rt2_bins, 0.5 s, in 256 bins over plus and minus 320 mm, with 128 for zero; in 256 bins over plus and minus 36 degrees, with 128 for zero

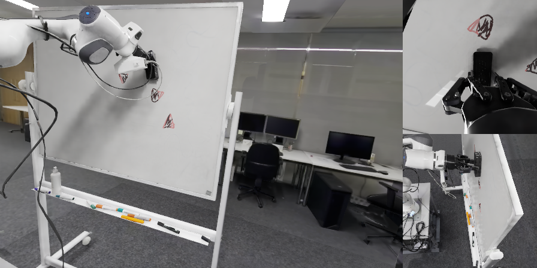R 598 -188 819, 96 1 -26, -8 96 -25, 51. Camera -185 -739 702, 93 30 -20, 33 -94 11

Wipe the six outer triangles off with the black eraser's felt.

0 126 120 102 128 128 128 221
